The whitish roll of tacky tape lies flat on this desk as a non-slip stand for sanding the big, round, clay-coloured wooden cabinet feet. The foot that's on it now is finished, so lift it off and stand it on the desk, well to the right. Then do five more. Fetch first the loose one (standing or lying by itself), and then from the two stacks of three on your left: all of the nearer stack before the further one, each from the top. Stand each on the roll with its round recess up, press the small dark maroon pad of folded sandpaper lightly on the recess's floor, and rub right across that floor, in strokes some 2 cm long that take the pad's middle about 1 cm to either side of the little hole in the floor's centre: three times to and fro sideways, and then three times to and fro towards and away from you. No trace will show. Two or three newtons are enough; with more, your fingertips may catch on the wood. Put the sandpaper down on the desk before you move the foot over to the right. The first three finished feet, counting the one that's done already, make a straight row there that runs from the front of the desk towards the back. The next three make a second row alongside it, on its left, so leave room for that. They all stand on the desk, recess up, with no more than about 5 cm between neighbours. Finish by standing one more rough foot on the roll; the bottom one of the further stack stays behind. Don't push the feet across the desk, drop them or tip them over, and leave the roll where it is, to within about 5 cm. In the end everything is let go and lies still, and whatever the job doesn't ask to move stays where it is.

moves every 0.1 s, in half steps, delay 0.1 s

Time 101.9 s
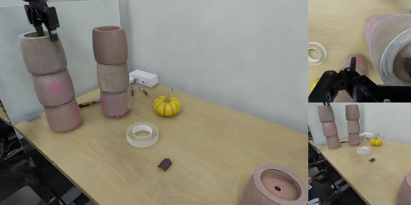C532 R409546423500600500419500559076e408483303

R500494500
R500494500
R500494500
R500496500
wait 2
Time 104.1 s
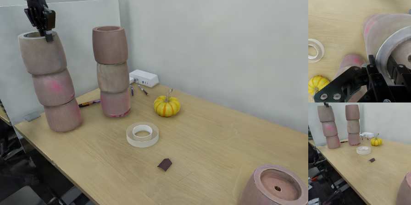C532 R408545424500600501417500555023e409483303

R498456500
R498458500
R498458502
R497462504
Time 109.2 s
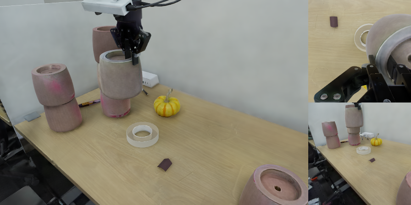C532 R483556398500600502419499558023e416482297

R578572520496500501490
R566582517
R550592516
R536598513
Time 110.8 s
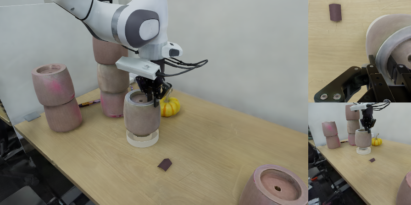C532 R498595400500600502420498560023e429486311

R497534504
R497532504
R497532504
R497530504
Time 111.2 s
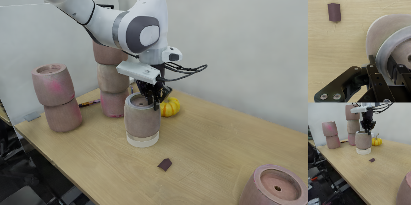C532 R498599400500600502420499560023e430487312

R497530504
R497532504
R495526503
R496522501
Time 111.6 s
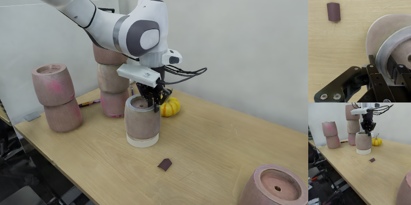C532 R498601401500600502420499560023e430487313

R496518501
R496516501
R495516503
R495516503
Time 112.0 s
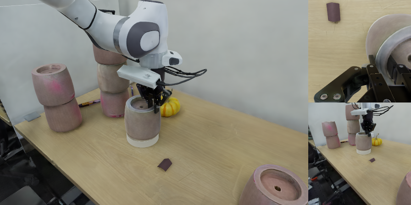C532 R498602400500600502420499560023e431487313

R495514503
R495510505
R497504504
R497504504
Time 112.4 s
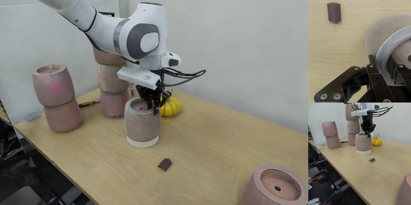C532 R498603400500600500419500558023e431488314

R497504504
R497504504
R497504504500504502540
R497502504500504500540
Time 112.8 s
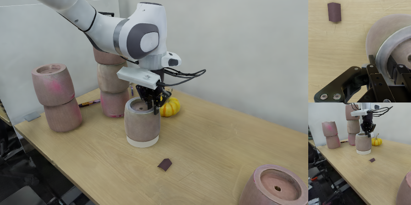C532 R498603400500600500419500558023e431488314

R499502504500502500540
R500506500500502502536
R502492490498502502523
R503476486498502502510
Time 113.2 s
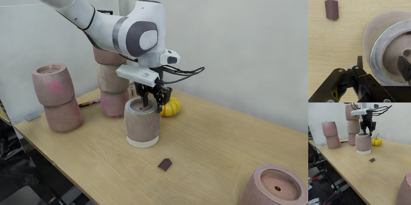C532 R497602402501600501419500559063e431488314

R504450480
R503428474
R509434447498500502500
R514444421
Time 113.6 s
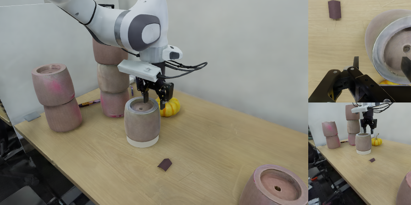C532 R499597402500600500420500560068e431487313

R518468400497498504500
R520486388497496504500
R517506385497494504500
R512518386497494504500
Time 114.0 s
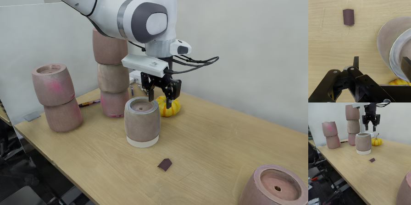C532 R504592392500600499421501562068e429486308

R507532395499494504500
R505544403500492502500
R504560419502492500500
R501572433502492500500
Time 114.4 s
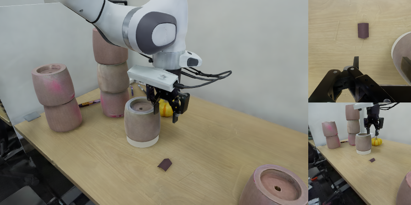C532 R508597379498600496421500562068e428485306

R496582448502494500500
R495590462500494500500
R497598475500494500500
R499604484500492502500
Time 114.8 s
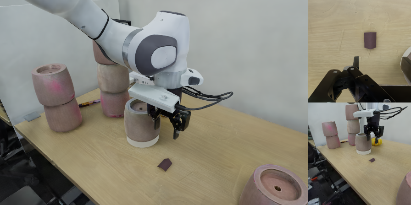C532 R508606373497600496421500562068e429485305

R501606486500492502500
R502606488500492502500
R502576488500494500500
R500568488
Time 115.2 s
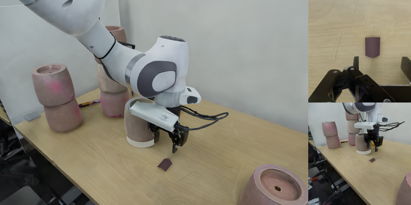C532 R508622372496600495421500561068e436488312

R500558488
R498552487
R498542487
R496538487502494500500
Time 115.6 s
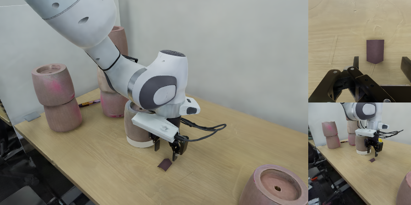C532 R508630372496600494421500561068e440491316

R496534487
R496530487
R498528489
R498528489
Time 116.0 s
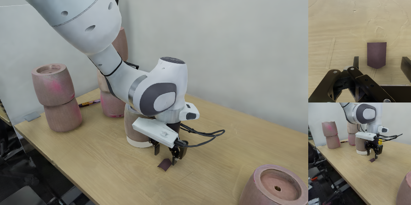C532 R508634372496600494421500561068e442493317

R498526489
R498526489
R498524489
R498518489
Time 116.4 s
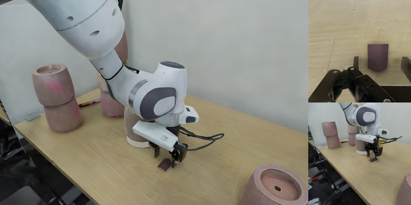C532 R508637372496600494421500561068e444494319

R498512489
R498508489
R498504489
R496504489
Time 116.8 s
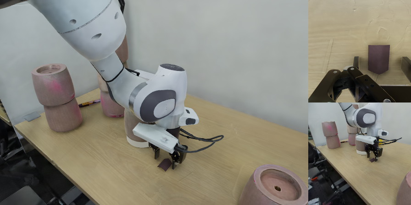C532 R508639372496600494420500560068e445494319

R494504491
R493502495
R494498499
R496496501
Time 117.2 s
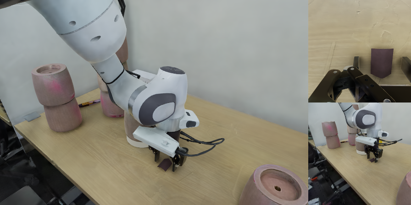C532 R508640370496600495419500559068e445494319

R497494504
R498494502
R498494502
R500494500
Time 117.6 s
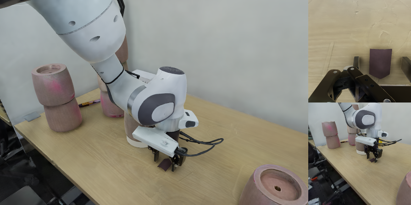C532 R508640371496600495419500559068e445494319

R500494498
R500494498
R500494500
R498496500
hold
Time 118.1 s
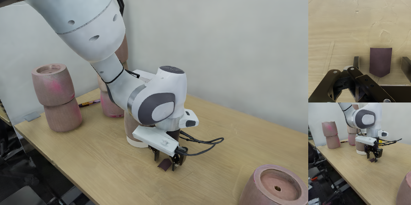C532 R508639371496600495419500559068e444494319

R496500497
R496502497
R496502497
hold
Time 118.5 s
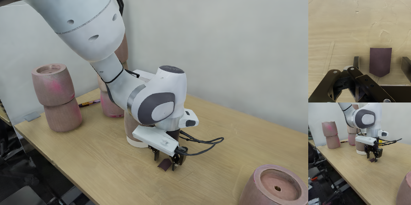C532 R508639371496600495419500559068e444494319

hold
hold
hold
R500498500498500502484
R500502502498500502484
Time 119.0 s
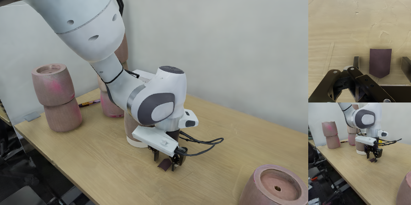C532 R508639370496600495419500559068e444494319

R500506500498500502476
R500508502498500500490
R502508502498500500488
R502508502
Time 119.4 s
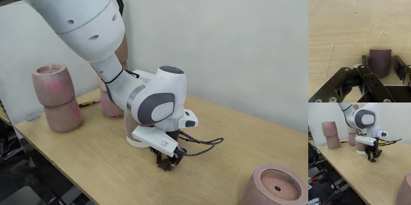C532 R508640370496600495419500559044e444494319

R502508500498500500492
R502510500
R502510500498502500490
R502514500498502500494
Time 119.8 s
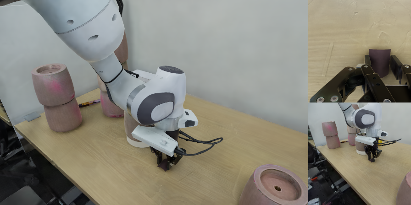C532 R507639371496600495419500559036e444494319

R502514498498502500465
R502506498498502500469
R502506498498502500469
R502506498498502500469
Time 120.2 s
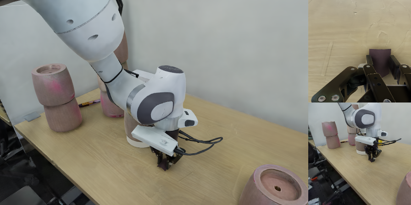C532 R507639371496600495419500559031e444494319

R502506498
R502506498
R502506498
R502504498
R500500500500500500490
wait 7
R500482500
R500462500
R500434500502500498490
R502408500
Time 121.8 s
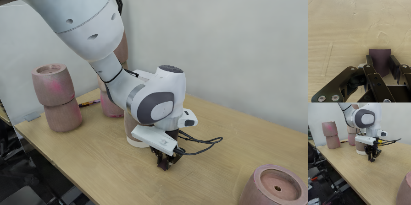C532 R507639371496600495419500559031e443493319

R502388500
R500380498505500497490
R500380498505500495490
R501386496505500495490
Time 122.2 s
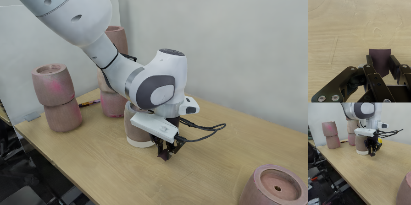C532 R507626371496600496419499559031e437489313

R496390497505500495490
R494394499
R490396510
R486398520503500496490
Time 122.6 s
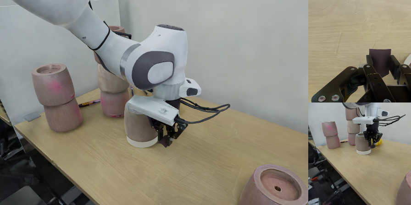C532 R507611372498600499419499559031e430485306

R480406539503500495490
R473412552503500495490
R467428565503500495490
R463438572
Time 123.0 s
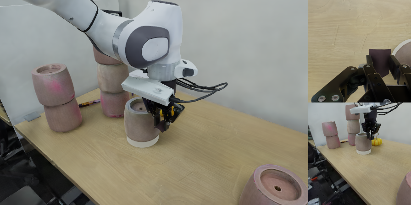C532 R504599377499600501419499559031e425484302

R462452578503500495490
R462460580
R461468582503502496490
R461472584503502496490
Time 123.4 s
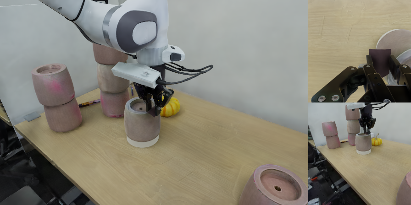C532 R497593388501600503419499559031e423483302

R462478586
R464486589503500496490
R468506587
R476522581503500496490
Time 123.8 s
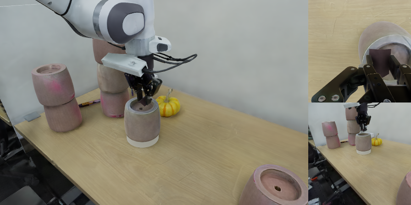C532 R490590397502600505419499559031e422484303

R491524566
R505534548
R516538532
R520538524
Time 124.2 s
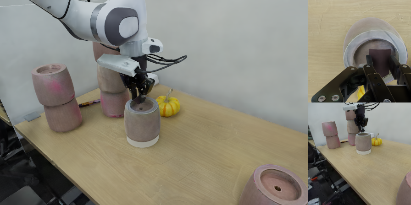C532 R485593405502600505419498559031e423484307

R518528520
R515526517
R515520515501500494490
R513520515501500494490
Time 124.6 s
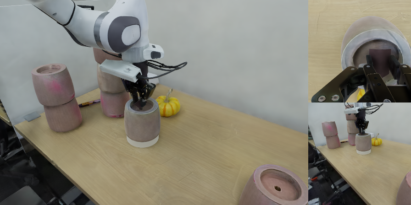C532 R485599406501600505419498559031e425485310

R514522513501500494490
R512518513501500494490
R512518511501500494490
R512520511501500494490
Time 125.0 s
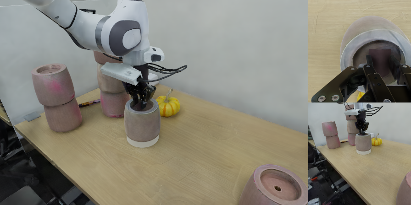C532 R485601406501600505419498559031e426486311

R512514511501500494490
R512512511501500494490
R512506513501500494490
R512504513502500492490
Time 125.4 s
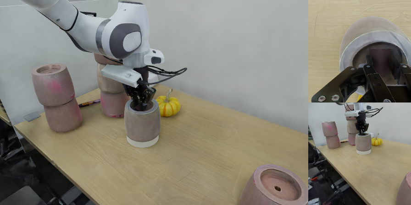C532 R485603406501600505419498559031e427486312

R512504513502500492490
R512504513501500494490
R508504510
R505504507
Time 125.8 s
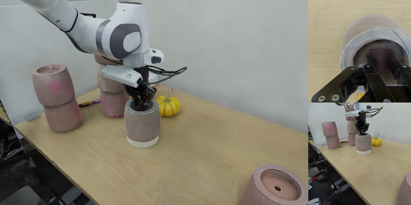C532 R486603407503600505419499559031e427486312

R505502505
R504498503
R504496503
R504496501
